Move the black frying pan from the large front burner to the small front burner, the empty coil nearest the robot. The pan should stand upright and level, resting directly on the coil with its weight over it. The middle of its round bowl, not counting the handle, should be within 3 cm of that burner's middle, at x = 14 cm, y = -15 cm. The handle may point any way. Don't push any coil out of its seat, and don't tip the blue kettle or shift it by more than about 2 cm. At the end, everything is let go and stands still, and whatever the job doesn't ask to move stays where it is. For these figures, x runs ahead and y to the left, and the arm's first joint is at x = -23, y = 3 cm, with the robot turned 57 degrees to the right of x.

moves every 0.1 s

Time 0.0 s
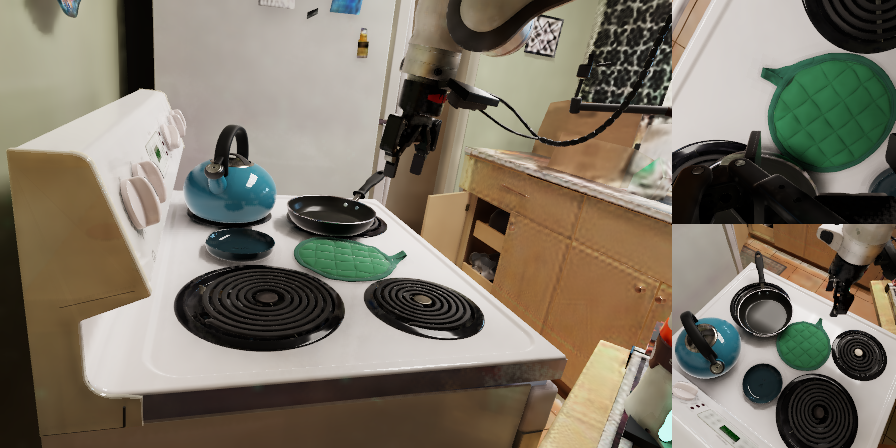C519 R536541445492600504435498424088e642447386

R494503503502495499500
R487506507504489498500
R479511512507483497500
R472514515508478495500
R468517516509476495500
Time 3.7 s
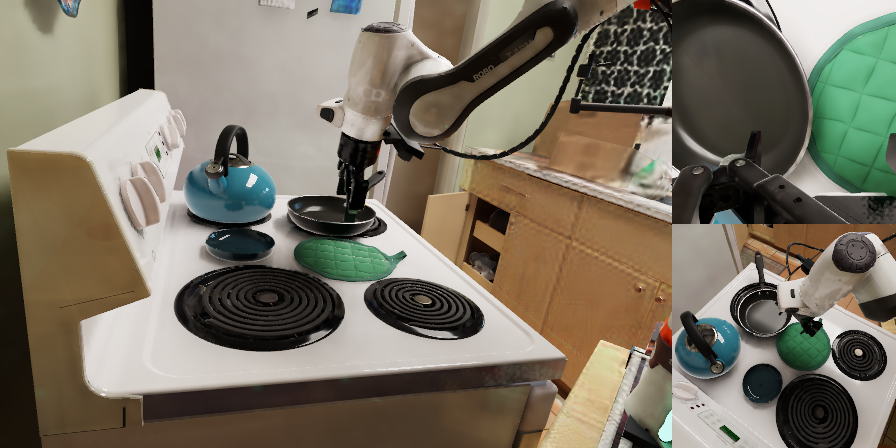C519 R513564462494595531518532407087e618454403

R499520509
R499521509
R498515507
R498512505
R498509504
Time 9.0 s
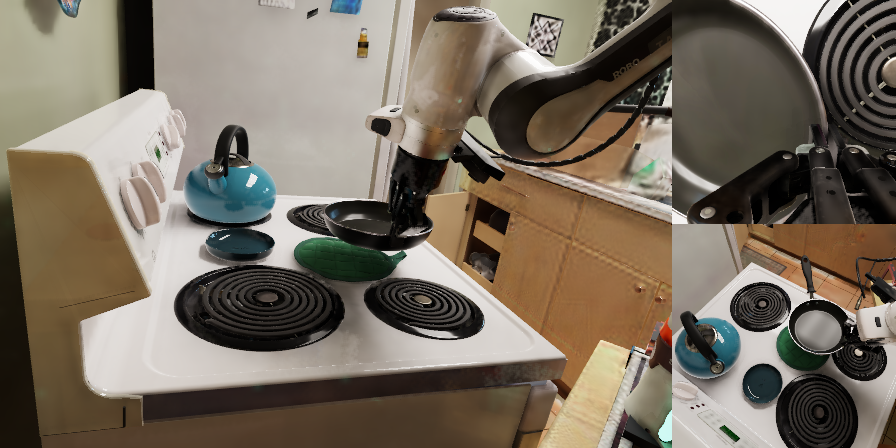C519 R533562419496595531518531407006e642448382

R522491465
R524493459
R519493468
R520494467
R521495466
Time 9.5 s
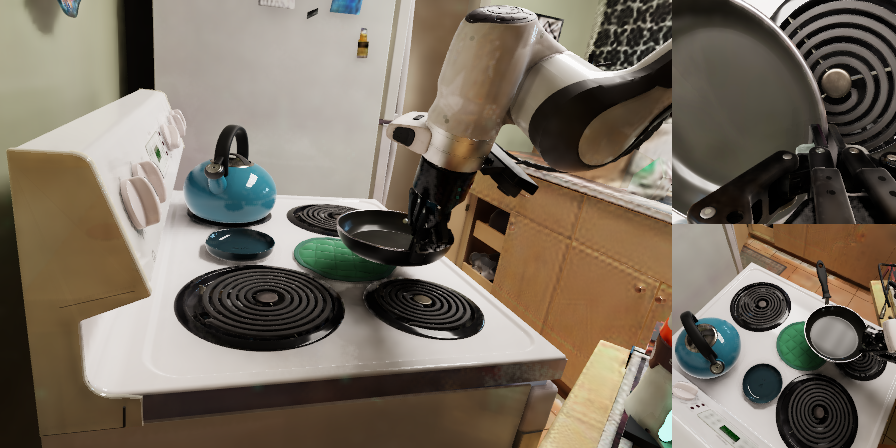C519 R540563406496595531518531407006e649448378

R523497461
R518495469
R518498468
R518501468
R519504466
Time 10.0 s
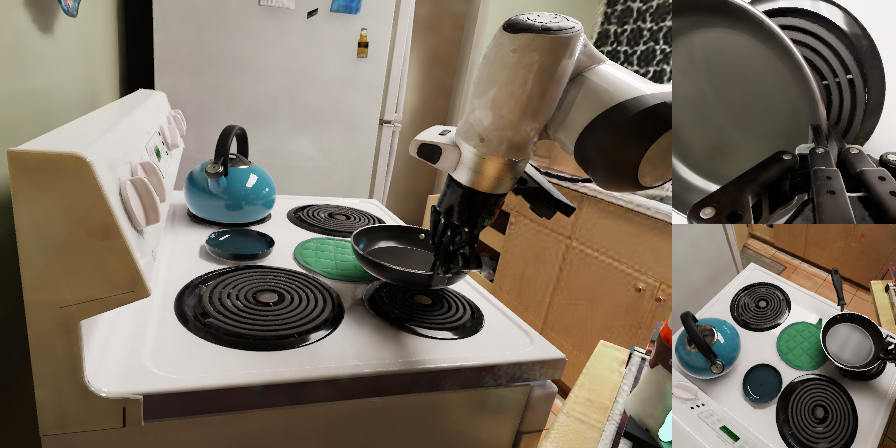C519 R546566393496595531518531407006e654449375

R515502473
R512504479
R509505484
R506506486
R504506486499500503494
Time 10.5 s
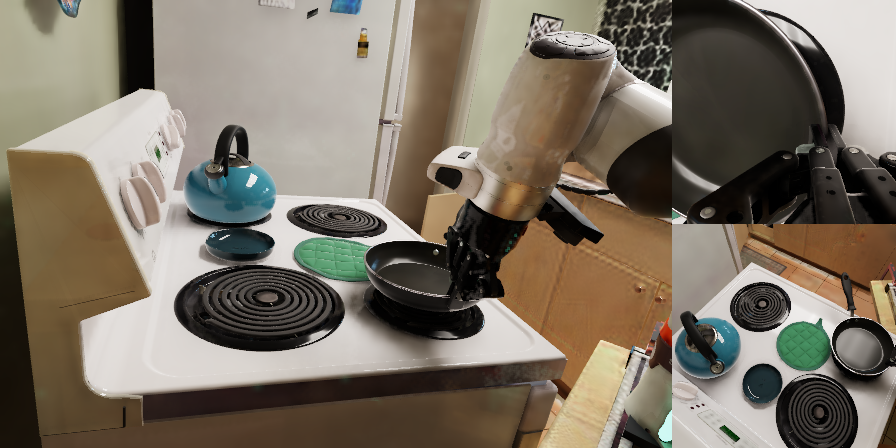C519 R551570386497595532518532407006e656449374

R501505487499500503494
R499502489498500503494
R497502491498499503494
R496503492498499503494
R496505493498499503494
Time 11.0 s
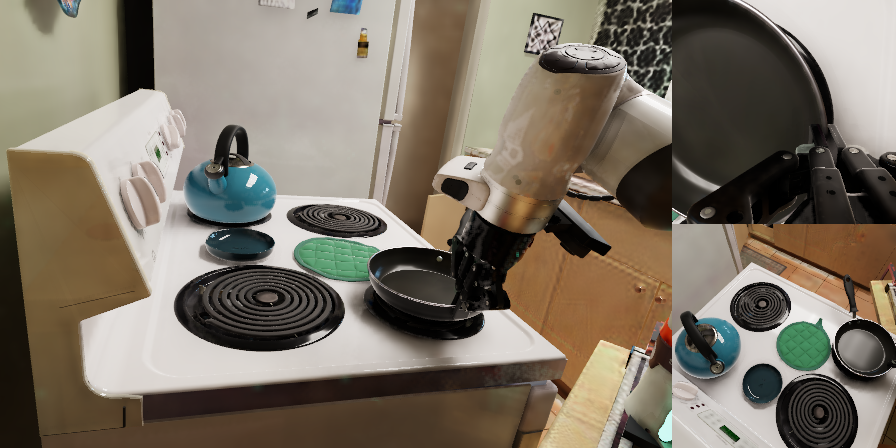C519 R552572385497594533518533407006e656449373

R495505493498500503494
R495504494498500503494
R494503495498500503494
R494502496499499503494
R495502496499499503494
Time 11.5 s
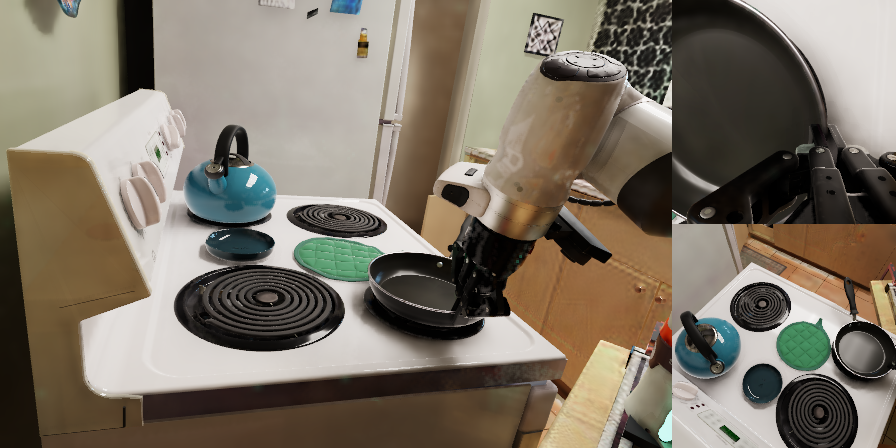C519 R552574384496595532517532407006e655449373

R495501497
R495501497
R495501498
R495501498
R496500498
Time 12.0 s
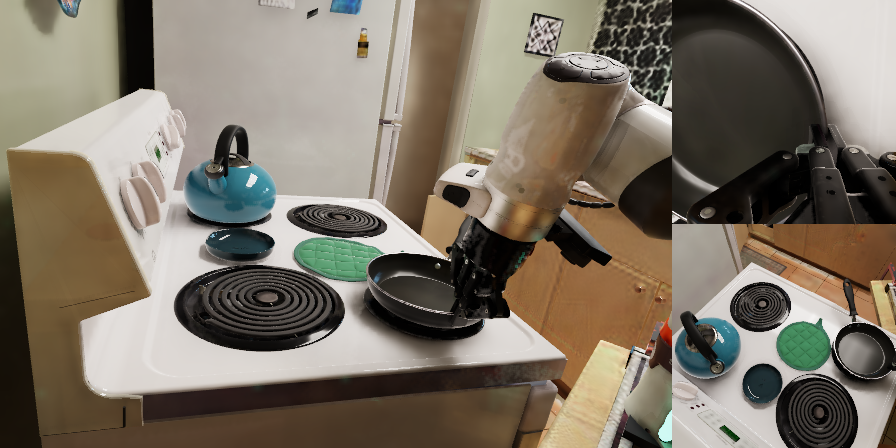C519 R552574383495595532517532407006e655449373

R497500499
hold
hold
hold
hold
hold
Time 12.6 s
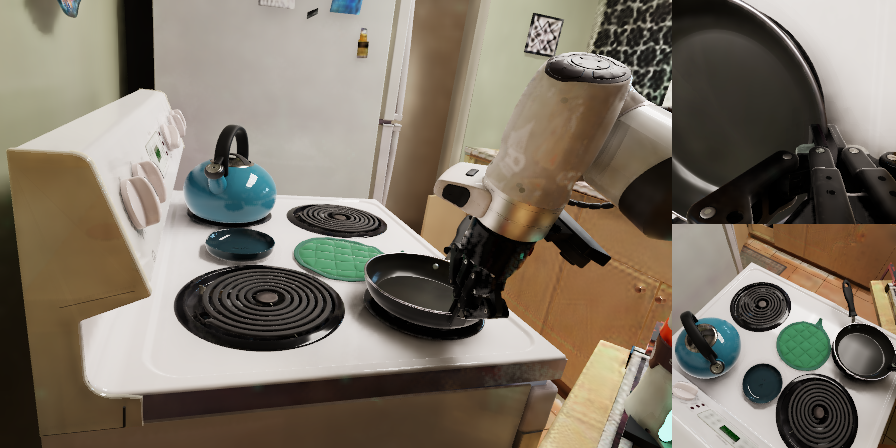C519 R551574383494595532517532407006e655449373

R500500500499500500525
R500500500500500500525
R500500500500500500524
R501501501500500499515
R501501501500500499506
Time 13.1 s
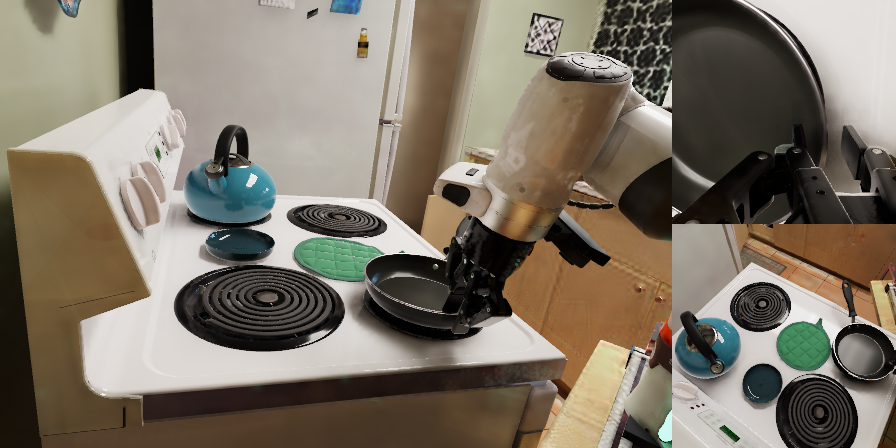C519 R551574383493595531517532407031e655449373

hold
hold
hold
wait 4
R501487496500500500540
R502476493500500500540
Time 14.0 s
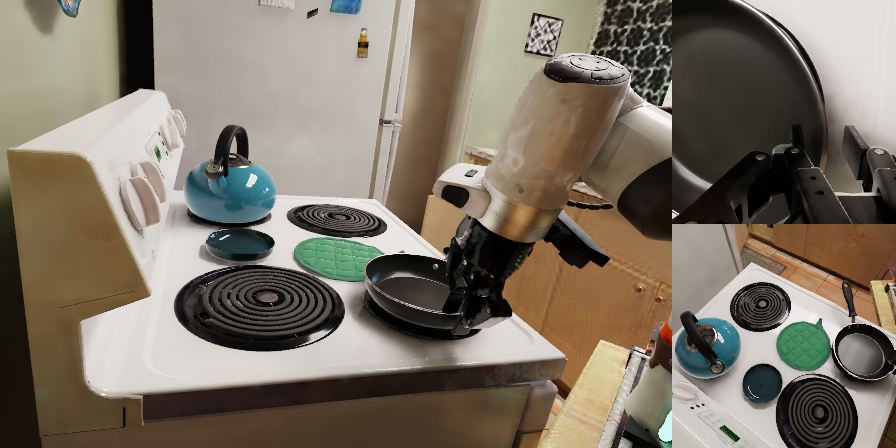C519 R551574383494595532517532407037e655449373

R504458487500500500540
R505444481499500500540
R506439478499500500537
R507441478499499500529
R508459484499499500520
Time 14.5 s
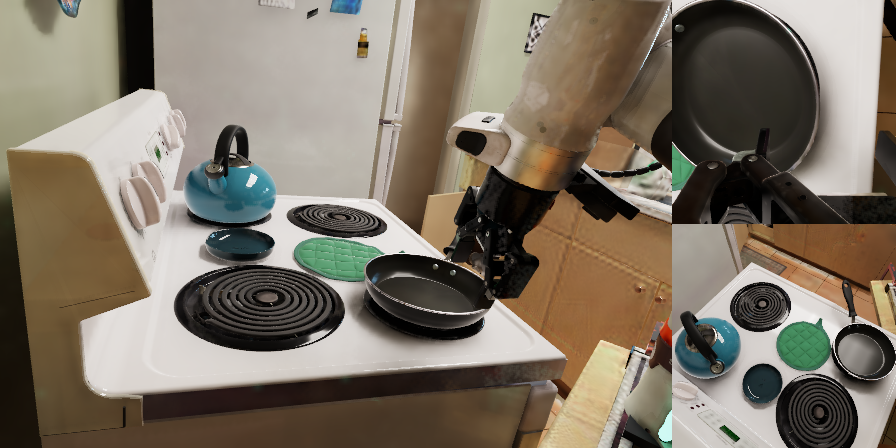C519 R551557378494594533516533407080e664451373

R507476489498499500511
R506490493
R506496494497499498500
R506498494497499498500
R505498494497500498500
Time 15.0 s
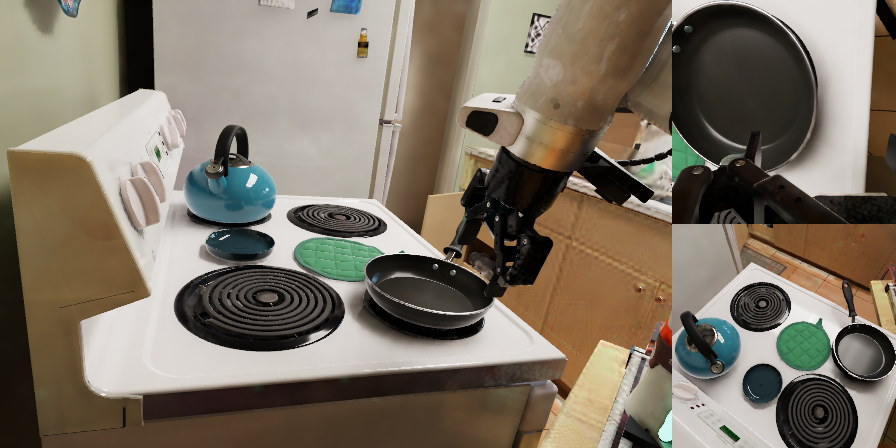C519 R551554377494594532517533407087e667451372

R504497495
R502497496
R501497498
R500498499
hold
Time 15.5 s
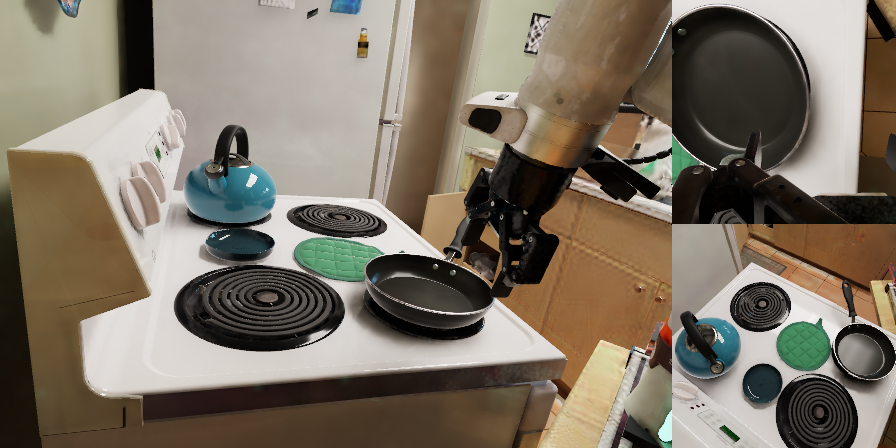C519 R552553376495595531517531407087e668452373

hold
hold
hold
hold
hold
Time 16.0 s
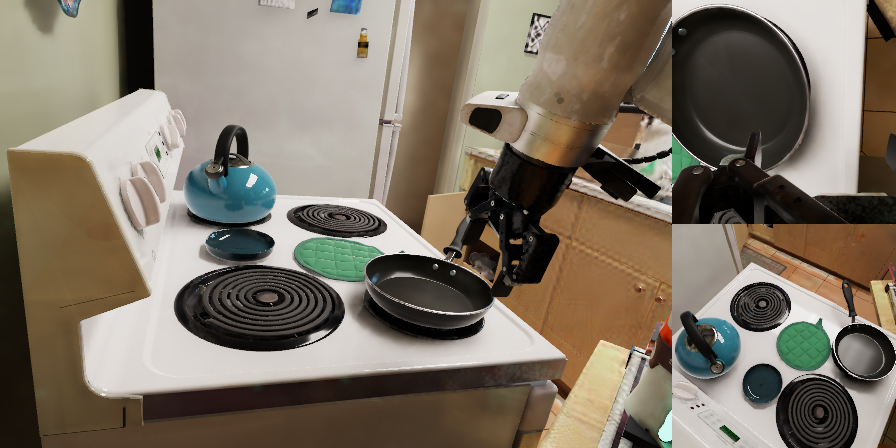C519 R552553376495595531517531407087e668452373

hold
hold
hold
hold
hold
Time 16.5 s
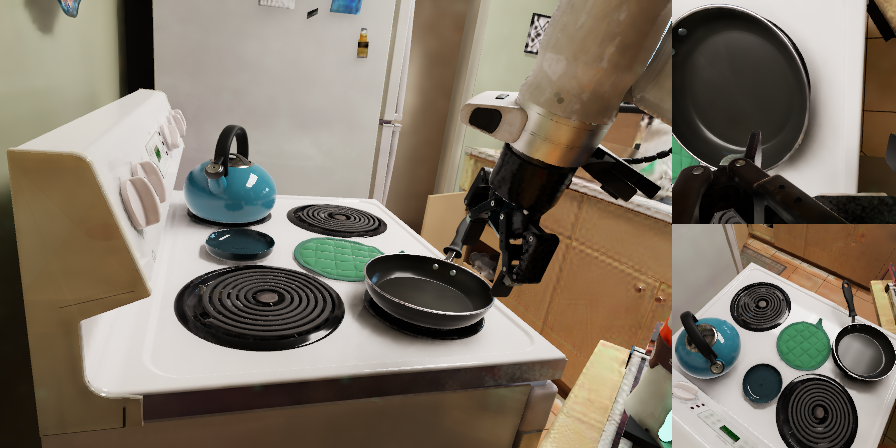C519 R552553376495595531517531407087e668452373

hold
hold
hold
hold
hold
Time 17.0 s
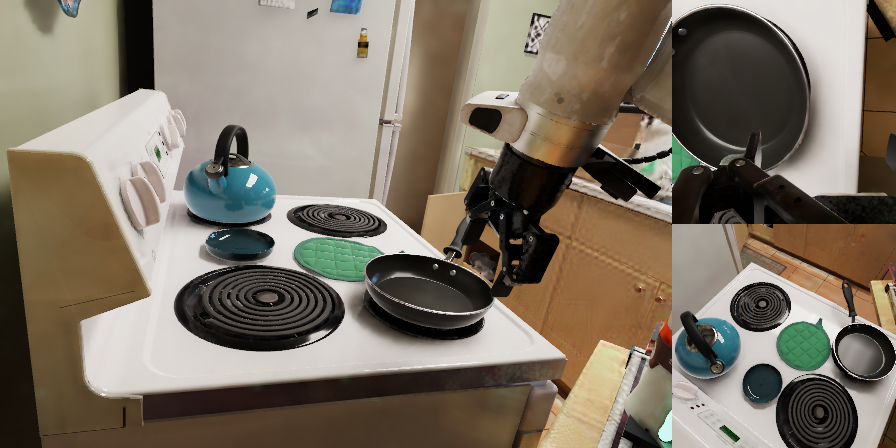C519 R552553376495595531517531407087e668452373

done
